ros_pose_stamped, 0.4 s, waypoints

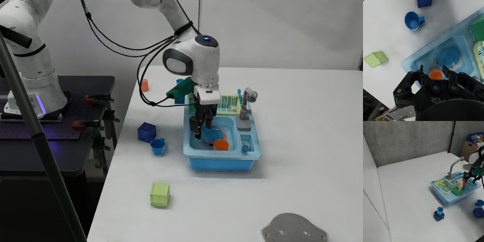R 592 -117 120, 1 1 -100, 56 83 1, 65. Camera 536 -1041 846, -2 81 -59, 100 2 0
pose: {position: {x: 0.5915, y: -0.1174, z: 0.1198}, orientation: {x: 0.294, y: 0.956, z: 0.006, w: 0.001}}
gripper: {position: 0.0654}

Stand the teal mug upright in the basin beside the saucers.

pose: {position: {x: 0.5129, y: -0.1075, z: 0.1439}, orientation: {x: 0.475, y: 0.880, z: 0.003, w: 0.006}}
gripper: {position: 0.0781}
